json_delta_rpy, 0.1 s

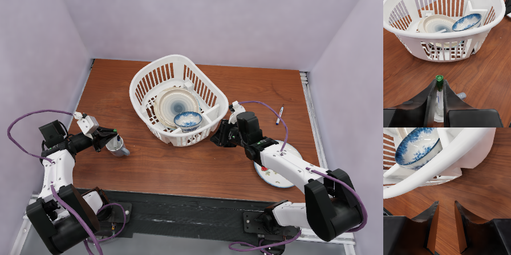R 289 -91 108, 56 56 -61, 28 -82 -49, 28. L 255 292 165, 67 -72 -18, -74 -67 -6, 11. Camera -122 -12 906, 49 2 -87, 7 -100 1

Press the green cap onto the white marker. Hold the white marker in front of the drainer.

{"right": {"position": {"x": 5.9, "y": -8.2, "z": -1.1}, "rotation": {"roll": -0.9, "pitch": 0.9, "yaw": -0.9}, "grip": 0.33}, "left": {"position": {"x": -0.5, "y": 0.9, "z": -5.6}, "grip": 0.00}}
